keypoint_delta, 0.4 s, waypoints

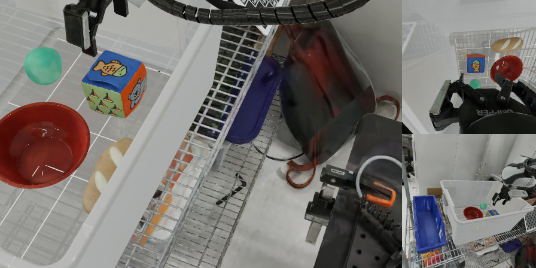R -142 642 630, -4 100 2, -43 0 -90, 88. Camera 813, 0 82 57, 100 0 0

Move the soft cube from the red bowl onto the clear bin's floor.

R506499495502499501502501501
